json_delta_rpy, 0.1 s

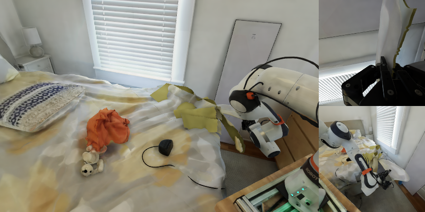R 545 -306 10, 94 -34 -1, 7 20 -98, 7. Camera -68 646 712, 75 -35 -56, -40 -91 4

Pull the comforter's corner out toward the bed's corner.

{"arm": {"position": {"x": -0.1, "y": -0.1, "z": -0.4}, "rotation": {"roll": 0.2, "pitch": 0.0, "yaw": -0.1}, "grip": 0.00}}
